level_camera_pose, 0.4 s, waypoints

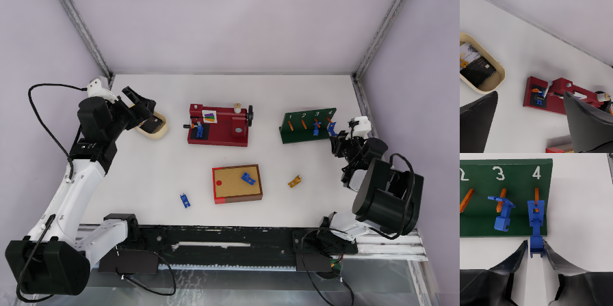R 372 780 487, -12 26 96, 99 0 12, 14. L -285 616 497, 11 30 95, 86 -51 6, 82. Camera 874, -1 88 48, 100 1 0
R593695372488526596599500512014 L429654374511530595586449506082

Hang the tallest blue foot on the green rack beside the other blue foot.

R593695373489527596599500511000
